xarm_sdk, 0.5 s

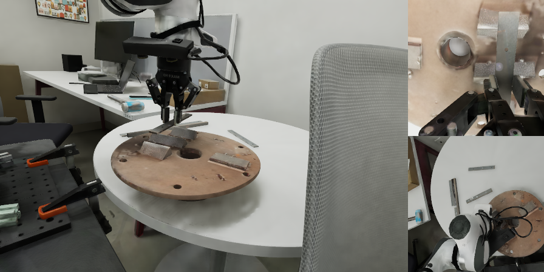R 402 -33 144, -1 1 -100, -56 83 1, 21. Camera 150 -499 298, 57 75 -34, 81 -58 9
arm.set_servo_cartesian([402.2, -32.8, 144.1, 179.2, -0.4, -145.7])
arm.set_gripper_position(214)

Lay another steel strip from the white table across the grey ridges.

arm.set_servo_cartesian([398.4, -35.9, 136.4, 179.6, -0.1, -145.6])
arm.set_gripper_position(0)
